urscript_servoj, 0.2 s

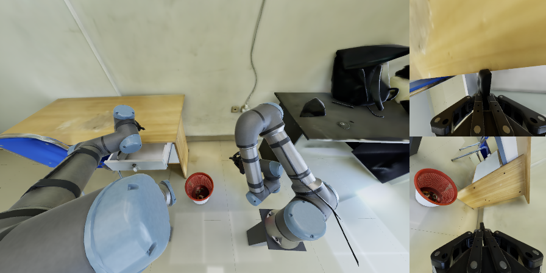R joints -54 -148 -152 89 102 -77, 400 -153 -197, 55 66 -50, 57 14 81, 0. L joints -59 -64 -138 -51 113 41, 312 501 -6, 4 48 -88, -11 -87 -48, 9. Camera -111 -2 548, 70 5 -72, 4 -100 -3
servoj([-0.9391, -2.5746, -2.6589, 1.5504, 1.7812, -1.3491]) # right
rq_move(254) # right
servoj([-1.0336, -1.1122, -2.4079, -0.8892, 1.9752, 0.7135]) # left
rq_move(229) # left

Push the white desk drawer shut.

rq_move(255) # right
servoj([-1.1095, -1.0874, -2.3600, -0.9966, 1.9919, 0.9903]) # left
rq_move(254) # left
